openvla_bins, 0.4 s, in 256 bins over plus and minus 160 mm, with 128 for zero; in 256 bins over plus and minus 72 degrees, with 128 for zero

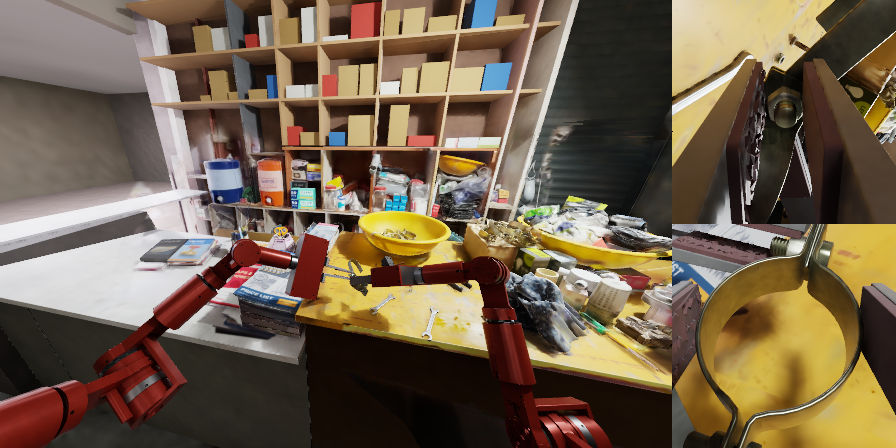R 70 160 611, -70 24 67, 71 18 68, 50. L 35 152 646, 85 29 45, 21 -95 22, 12. Base. Camera 458, 0 -94 -35

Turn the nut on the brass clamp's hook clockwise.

127 126 127 128 128 128 26 129 126 128 164 140 147 0 128 128 128
